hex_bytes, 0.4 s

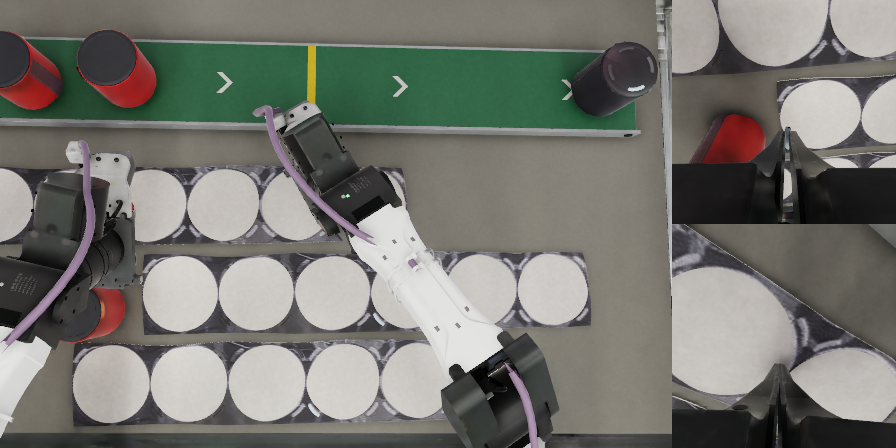R 16 860 126, -18 94 29, 86 1 51, 0. L -247 766 34, 3 94 33, 100 -2 -5, 5. Camera 878, 3 99 10, 100 -3 0

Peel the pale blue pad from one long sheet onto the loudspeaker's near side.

800800800800800800FFF71475C6D76D07C0B5DFFF
